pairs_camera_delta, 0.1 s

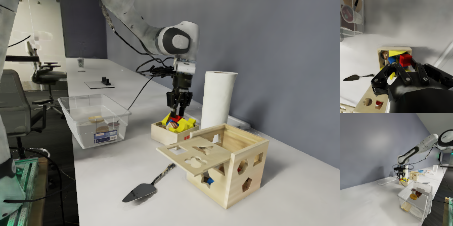R 30 6 854, -13 97 22, 66 -8 75, 46. Camera 359, 5 -95 -31

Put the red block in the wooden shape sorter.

position x=+5 y=+7 z=+4 rotation rx=-0.3 ry=+0.6 rz=-0.2 grip=+1
